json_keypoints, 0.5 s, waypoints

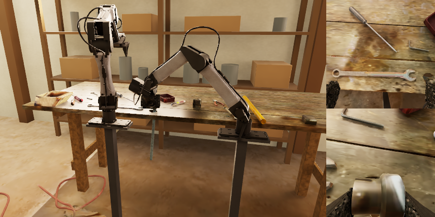R 225 153 32, 78 8 -62, 15 -99 5, 45. L 275 363 308, 46 1 -89, 4 -100 0, 94. Camera -982 -178 435, 93 21 -32, 22 -98 0
{"right": {"points": [131.8, 143.3, 106.5, 220.4, 185.4, 30.2, 230.0, 121.1, 33.5]}, "left": {"points": [219.3, 361.6, 414.1, 277.0, 306.3, 308.0, 272.5, 420.2, 307.5]}}

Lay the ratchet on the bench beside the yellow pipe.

{"right": {"points": [133.5, 147.1, 113.9, 227.0, 169.6, 41.4, 229.8, 149.8, 41.7]}, "left": {"points": [219.3, 361.6, 414.2, 277.0, 306.3, 308.1, 272.5, 420.2, 307.5]}}
